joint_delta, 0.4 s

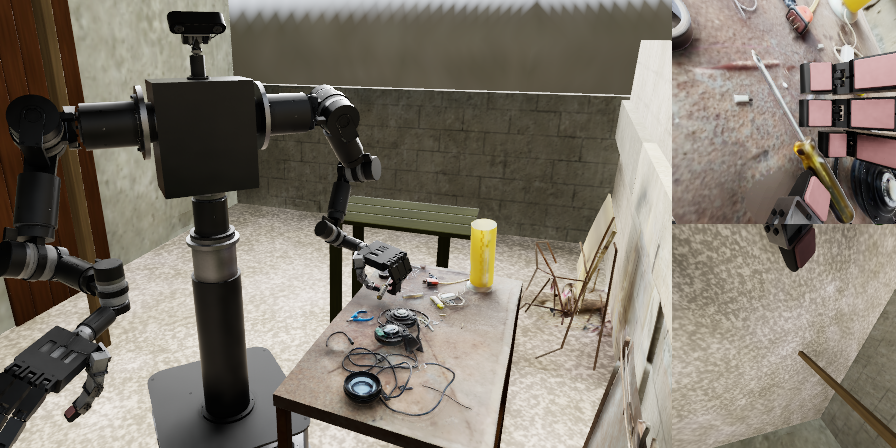R joints 122 -79 -126 -69 -63 63 65, 624 -490 145, 77 13 -62, 14 -99 -4, 117, tips -37 84 167, 68 210 227, 66 239 203, 65 257 170. L joints 106 57 136 76 101 -69 50, 251 571 38, 67 -51 -54, -53 -84 15, 13, tips -16 -100 156, -22 -128 145, -39 -130 108, -39 -146 81. Torso joints 107. Base. Camera 1668 -318 906, -85 41 -34, 43 90 0

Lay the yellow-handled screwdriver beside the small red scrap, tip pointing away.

Rt500500500i500500500m500500500 L470421585483576530391499t500500500i500500500m500499500r500500500 B500500500
